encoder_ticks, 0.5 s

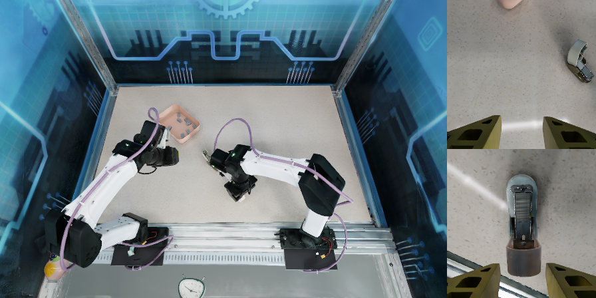R joints 57 101 71 -68 -1 17, 148 -65 67, -9 -9 -99, 65 -76 1, 34. L joints -21 66 54 -51 3 -25, 251 201 149, 40 -20 -89, 2 -97 23, 32. Camera -169 -1 944, 50 1 -86, 1 -100 0
2698,3199,2859,1280,2033,2240,34,1813,2796,2658,1470,2085,1761,32

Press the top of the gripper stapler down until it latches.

2696,3222,2895,1221,2026,2238,28,1813,2796,2658,1470,2086,1761,32
